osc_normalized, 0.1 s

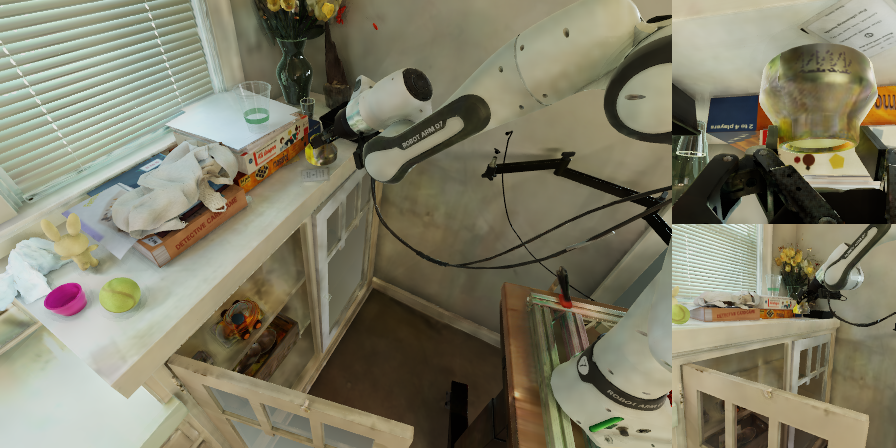R 697 -360 479, 68 -35 -64, 44 90 -2, 61. Camera 427 396 932, 21 -69 -69, -96 -29 0

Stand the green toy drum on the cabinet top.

[0.016, -0.016, -0.025, 0.000, 0.000, 0.000, 0.53]
